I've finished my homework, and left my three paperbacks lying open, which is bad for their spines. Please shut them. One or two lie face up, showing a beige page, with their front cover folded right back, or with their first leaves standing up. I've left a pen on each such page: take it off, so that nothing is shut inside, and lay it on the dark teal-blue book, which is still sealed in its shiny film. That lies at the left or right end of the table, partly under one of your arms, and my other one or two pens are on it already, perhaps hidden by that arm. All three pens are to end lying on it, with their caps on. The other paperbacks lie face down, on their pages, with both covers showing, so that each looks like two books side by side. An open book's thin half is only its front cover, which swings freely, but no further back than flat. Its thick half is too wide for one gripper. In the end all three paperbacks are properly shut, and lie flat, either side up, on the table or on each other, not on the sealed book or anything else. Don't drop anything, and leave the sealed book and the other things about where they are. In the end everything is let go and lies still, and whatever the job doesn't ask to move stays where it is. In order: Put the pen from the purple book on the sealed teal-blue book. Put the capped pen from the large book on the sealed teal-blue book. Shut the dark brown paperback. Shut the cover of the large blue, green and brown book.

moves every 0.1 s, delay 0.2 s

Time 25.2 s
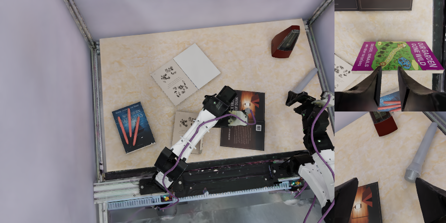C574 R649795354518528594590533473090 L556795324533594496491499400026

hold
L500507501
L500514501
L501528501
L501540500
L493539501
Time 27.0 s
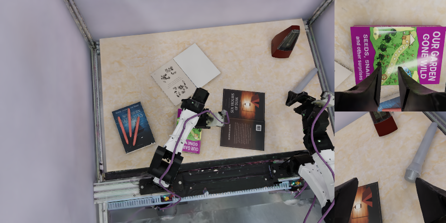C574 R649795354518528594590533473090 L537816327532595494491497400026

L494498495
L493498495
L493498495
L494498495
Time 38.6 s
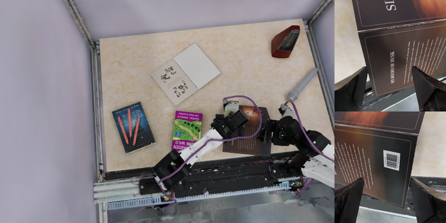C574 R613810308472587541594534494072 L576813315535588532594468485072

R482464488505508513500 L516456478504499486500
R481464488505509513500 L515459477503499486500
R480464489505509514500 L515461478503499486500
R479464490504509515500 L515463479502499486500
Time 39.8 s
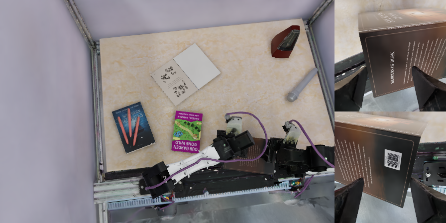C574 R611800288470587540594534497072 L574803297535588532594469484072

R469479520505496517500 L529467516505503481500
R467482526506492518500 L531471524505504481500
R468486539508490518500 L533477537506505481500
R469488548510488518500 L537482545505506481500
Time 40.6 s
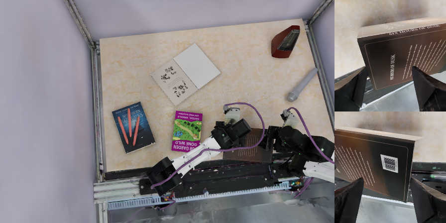C574 R611803304469585542593536496072 L575808310534588533594469486072

R479502567510490512500 L536490558504508484500
R480505566508491513500 L536494557503507484500
R481512561506492513500 L536501553501507484500
R482519558504494513500 L535507549499507484500
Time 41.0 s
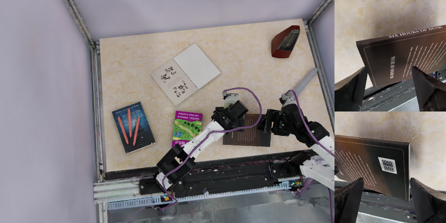C574 R614812324470586541593535494072 L577816329534589530594469487072

R482524547502494513500 L533511541498506484500
R483526539500495512500 L532512534498506485500
R484523527500495511500 L529508525499505486500
R486520519500496510500 L526504520500505487500
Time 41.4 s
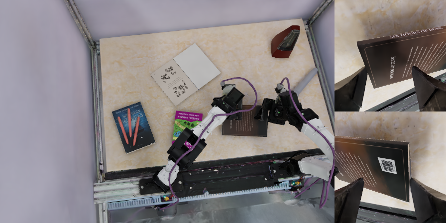C574 R615824335470588536593535490072 L578828340534591524594468491072

R488511511500497509500 L521496516502504488500
R490505508501498508500 L518491514503503490500
R493499506501498506500 L513487512503502492500
R496498503501498504500 L508490511503502495500
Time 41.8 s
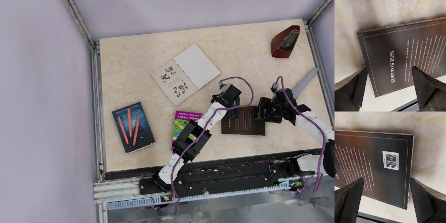C574 R616834338470591530593535488072 L579838343534592519594467492072

R501497501499497503500 L501491511502502496500
R507497499498497502500 L493493511500502497500
R512495498498497502500 L488491510500502497500
R517494496498498501500 L483490509501502498500
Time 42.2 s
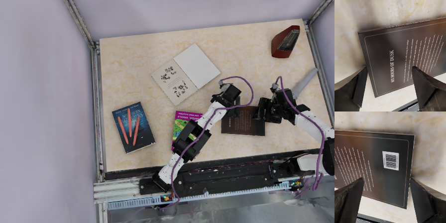C574 R616835338469591529593535488072 L579838343534592519594467492072

R518490495 L480486507501502499500
R517485493498498500500 L479483503500502500500
R512477493498499500500 L481475499
R509469496 L482468497499502501500
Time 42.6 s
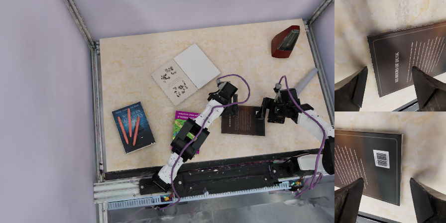C574 R621835337469591526593535486072 L576837345536591518593465493072

R504462504503499501500 L488458499501502500500
R502459510506499502500 L495450504504502498500
R501468508505499501500 L498454507505501497500
R502478504503499501500 L497461506505501497500
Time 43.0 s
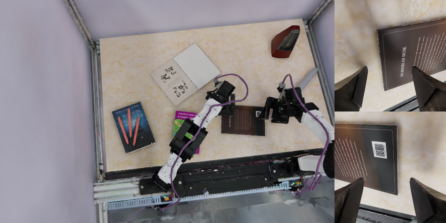C574 R622830337469592526593535486072 L573835344534593516594467494072

R502486500 L495471503504501498500
R502489500 L494476501503501498500
R502489501 L495477502503501498500
R502488502 L495477502503501498500
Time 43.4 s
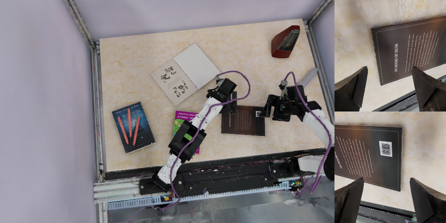C574 R622826338469591527592536487072 L574830346535592517594466493072

R502489503 L495478503503501498500
R501491503 L497484503502501499500
R500496502 L499492502
hold
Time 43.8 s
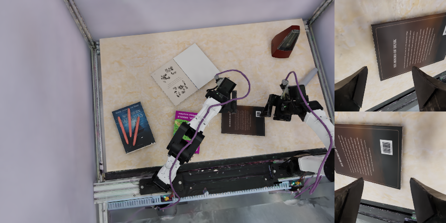C574 R623823338468590529592537488072 L573825346536591520593464492072

L500504498
L500504499
L501504500
L501504500
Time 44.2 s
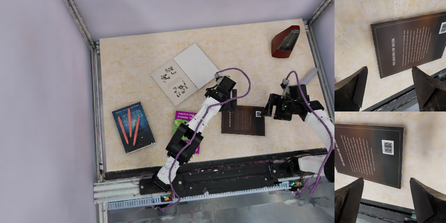C574 R623823338468590529592537488072 L573824346537591520593464491072

L501504500
L501504500
L501504500
L501504500
L501503500
R492492508500503503517 L493495499
R485482516501506506517 L486486497
R467472535502512512513 L470471493
R452468549502517516500 L455456490
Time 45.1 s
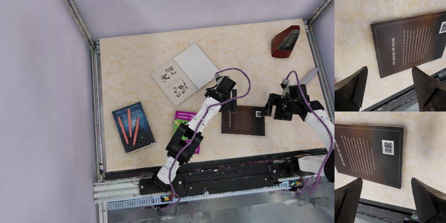C574 R622822339467590529592538488082 L572824346537591519593464491072

R439479559501520520500 L441450486
R433488566501522522500 L433453480
R432495570502524522500 L428470474
R431495574503525523500 L427485470497503501500
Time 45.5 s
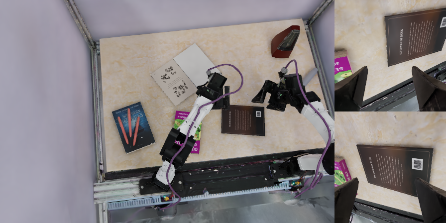C574 R608814355459584537582551475089 L558810347538590523593463493072

R430491578506525523500 L428492469496504502500
R431489581507526523500 L429492469497505501500
R436499579508526523500 L432488470498505500500
R440509574507526523500 L434488469498506500500
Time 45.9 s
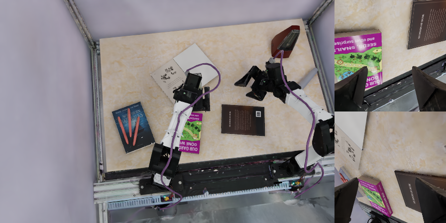C574 R587816375452575545565565460089 L535805342536590522593464495072

R455516558506522519500 L444490470498506500500
R466514546506519516500 L454493471497507500500
R478503533507514512500 L470497474496507499500
R484492527508511509500 L481498477497507499500
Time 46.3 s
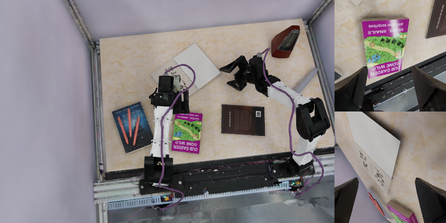C574 R573825390451568555545574450089 L514801338536590524593465495072

R488488521507507506500 L492498483498505498500
R491489515506505504500 L499497486499504498500
R493493510504504503500 L502497489499503498500
R494498507503503502500 L502497489
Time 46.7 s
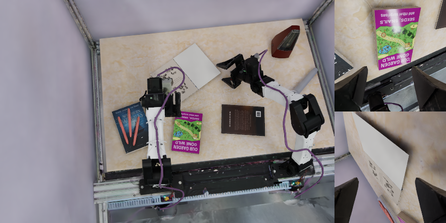C574 R571824396451562561537578450089 L509801335536591520593464492072

R494499505503503501500 L502497490
R495500505503503500500 L502497491
R495500504 L502498492
R497500503 L501500494
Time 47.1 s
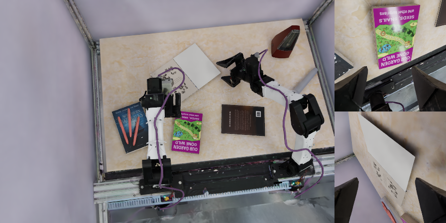C574 R570824397451561563535580451089 L509800334537591520593464491072

R499499503 L500502495
R501498503 L500503497
R500498501 L500502499
hold
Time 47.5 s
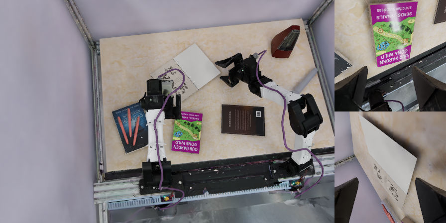C574 R569824397452560564535580451089 L510800332538590519592463491072

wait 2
R499507502
R497515505499502500500
R497518505
R498520503
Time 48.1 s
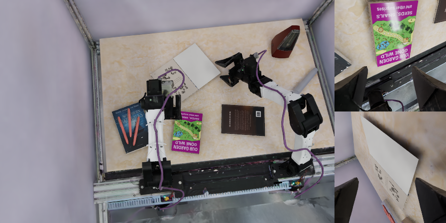C574 R569824398452559565535580452089 L510800332538590519592463491072

R498513501
R498506501
R498503500
R499502499
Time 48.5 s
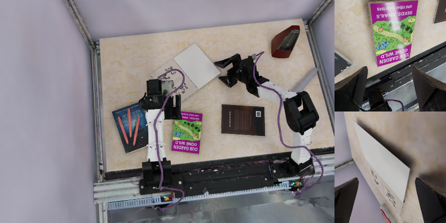C574 R568830399454561565534580450089 L510800332538590519592463491072

R499502499
R499503498
R499503498
R499503498
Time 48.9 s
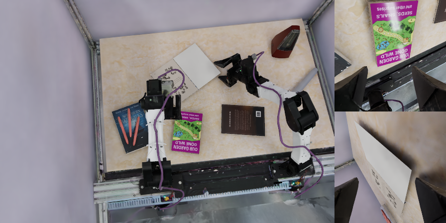C574 R568829399453560565534580451089 L510800332538590519592463491072

R500503498
R500503498
R500503498
R501503499
R501503499
R501502498
R501502498
R501502499
R501502499
R501501499
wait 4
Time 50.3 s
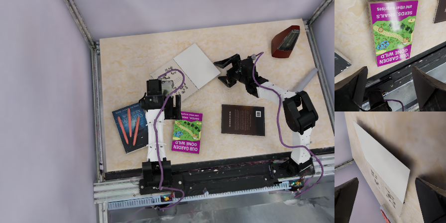C574 R568830399453560565534580450089 L510800332538590519592463491072

hold
R497500502
R494501503
R491501507
R489499512
R488496514
R490495512
R489490505
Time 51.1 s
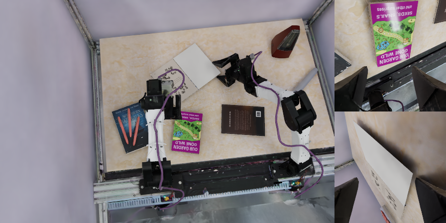C574 R566831401453559565534580451089 L510800332538590519592463491072

R487486500
R480478493
R475468490
R471452487
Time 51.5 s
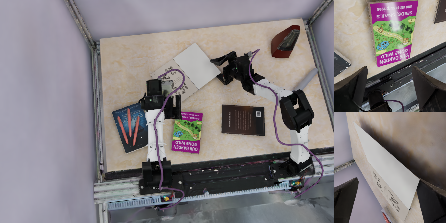C574 R563830402454561565534579450089 L510800332538590519592463491072

R470437485
R467428481503502502500
R464422478504502503500
R459430473504502503500
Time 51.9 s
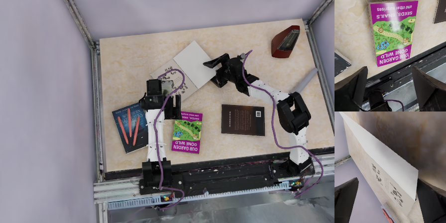C574 R553824396454564562537577448089 L510800332538590519592463491072

R455444468503502503500
R457465466502503502500
R459478467501504502500
R469484477501504502500
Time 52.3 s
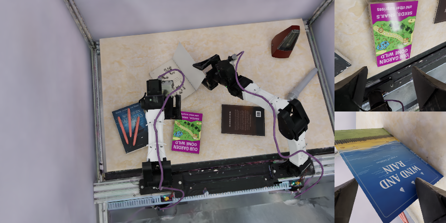C574 R537812385452561563537579451089 L510800332538590519592463491072

R479489487501504501500
R491494498501504500500
R500498505501505499500
R503500506500504499500
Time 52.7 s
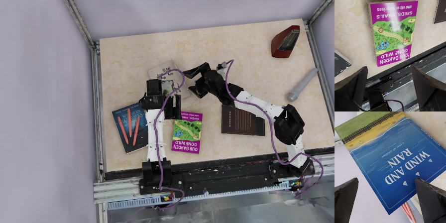C574 R527809377451559564535580452089 L510800332538590519592463491072

R502498505
R501498504
R501498503
R501497503
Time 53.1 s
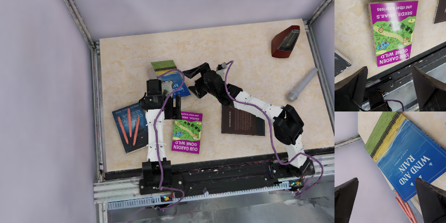C574 R528809378453560565534580451089 L510800332538590519592463491072

R501497502
R500498502
hold
hold
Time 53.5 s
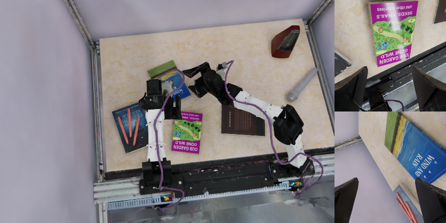C574 R528809379454560565534580451089 L510800332538590519592463491072

hold
hold
hold
hold
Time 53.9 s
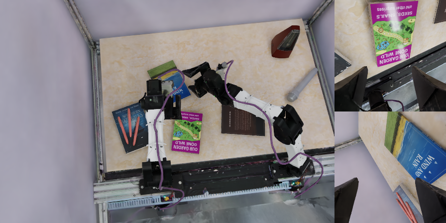C574 R528809379454560565534580451089 L510800332538590519592463491072

R508497498
R515494497
R530489493
R540478489
R548458491503499504500
R546443493506498507500
R541445492507497507500
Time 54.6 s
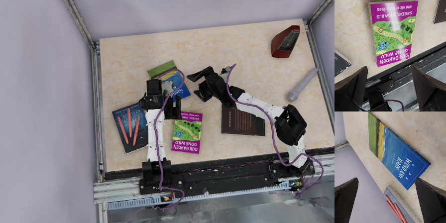C574 R538815375459566562538575446089 L510800332538590519592463491072

R536457489506496505500
R526471489504496503500
R518479491503496502500
R510483493502496502500
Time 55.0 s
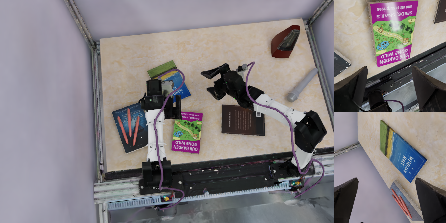C574 R551803374457562565534578448089 L510800332538590519592463491072

R506486493502496502500
R504487493502496502500
R504487493502496502500
R504486494502497502500
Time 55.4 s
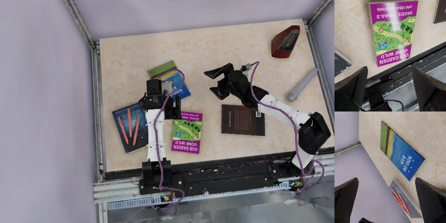C574 R552802374456562565534578448089 L510800332538590519592463491072

R504485494503497502500
R503485496503498502500
R502489498502498502500
R500495500
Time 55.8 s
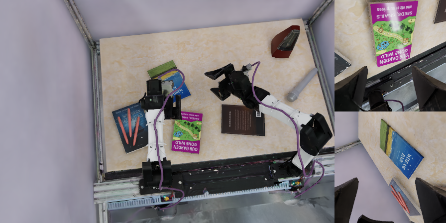C574 R553801373455561565535579449089 L510800332538590519592463491072

hold
R499504500
R498503500
R499502501
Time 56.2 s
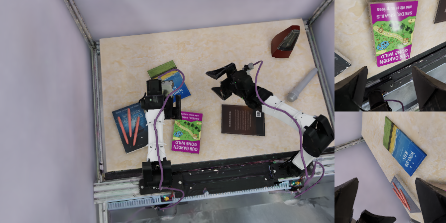C574 R554798372453560565534580451089 L510800332538590519592463491072

R499502501
R499502500
R499502500
R499503500
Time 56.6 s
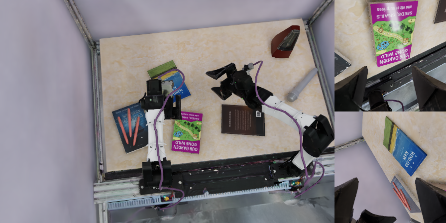C574 R553798372453559565534580451089 L510800332538590519592463491072

R499503500
R500503501
R500503501
R500503501
R499502500
R500503501
R500502501
R500502501
R499502500
R499502500
R500502501
hold
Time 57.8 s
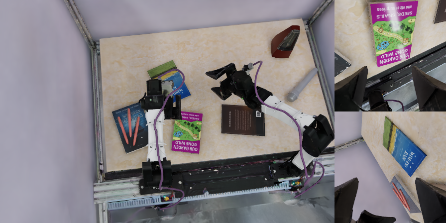C574 R553798372453560565534580451089 L510800332538590519592463491072

done
